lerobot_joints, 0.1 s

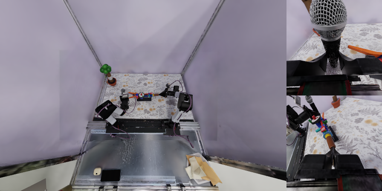R joints -10 105 52 -6 -80 -35, 349 -202 97, 26 95 -14, 88 -30 -38, 0. L joints -38 92 13 75 -55 3, 325 231 105, 96 28 -4, 28 -95 -11, 37. Camera -175 -4 972, 50 0 -87, 1 -100 0
{"right_j1.pos": -10.4, "right_j2.pos": 104.9, "right_j3.pos": 52.4, "right_j4.pos": -6.1, "right_j5.pos": -80.4, "right_j6.pos": -34.9, "right_grip.pos": 0, "left_j1.pos": -38.3, "left_j2.pos": 91.8, "left_j3.pos": 12.7, "left_j4.pos": 75.1, "left_j5.pos": -54.7, "left_j6.pos": 3.3, "left_grip.pos": 42}

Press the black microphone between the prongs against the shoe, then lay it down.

{"right_j1.pos": -10.4, "right_j2.pos": 104.9, "right_j3.pos": 52.4, "right_j4.pos": -6.1, "right_j5.pos": -80.4, "right_j6.pos": -34.9, "right_grip.pos": 0, "left_j1.pos": -36.6, "left_j2.pos": 91.8, "left_j3.pos": 13.0, "left_j4.pos": 75.0, "left_j5.pos": -53.1, "left_j6.pos": 3.4, "left_grip.pos": 30}
